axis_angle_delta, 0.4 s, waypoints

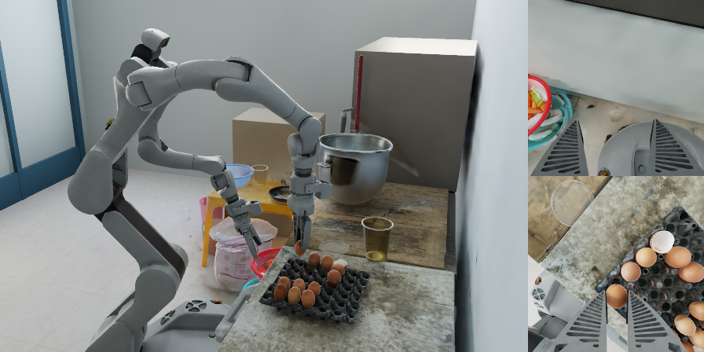R 510 -201 122, -1 0 -100, 46 -89 0, 34. L 332 204 -129, 41 -4 -91, -1 -100 4, 119. Base. Camera 497 -1717 904, -7 94 -34, 100 7 0

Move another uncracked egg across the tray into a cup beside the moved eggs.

right position: 0.3 -0.1 1.3; rotation: -0.21 -0.98 -0.02 0.4; gripper: 3.0
left position: 0.0 0.0 0.0
base: 0.0 0.0 0.0
